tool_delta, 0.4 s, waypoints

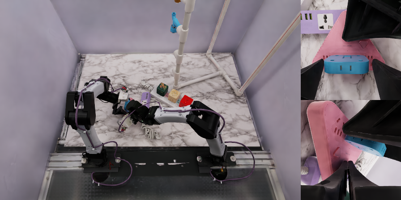R -92 902 450, -51 72 47, -50 -69 52, 0. L -137 898 464, 84 53 -8, -12 4 -99, 86. Camera 968, 0 87 49, 100 0 0

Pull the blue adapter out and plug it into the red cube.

R494471504507499499500 L500500500500500500460
